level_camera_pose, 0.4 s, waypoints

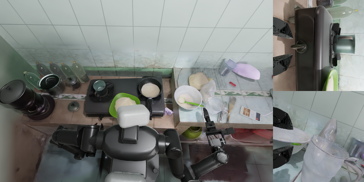R 525 1058 401, 0 23 97, 39 89 -21, 40. L -339 1287 356, 6 26 96, 100 0 -6, 38. Camera 1395, 0 88 48, 100 0 0
R631765350500523597539589479040 L415822339506526596600500494038

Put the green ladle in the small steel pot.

R631766350498524597534591478038
